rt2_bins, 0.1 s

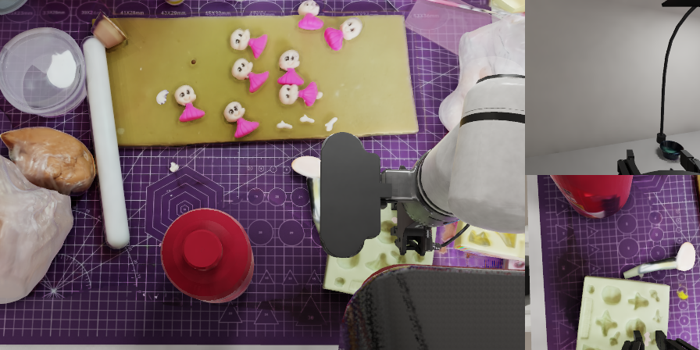R 212 -64 24, -1 0 -100, 100 -1 -1, 21. L 425 316 236, 93 -26 -26, -27 -96 2, 62. Camera 109 83 753, 20 1 -98, 3 -100 0

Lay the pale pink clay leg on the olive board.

0 128 128 127 128 129 129 208 128 128 128 128 128 128 0
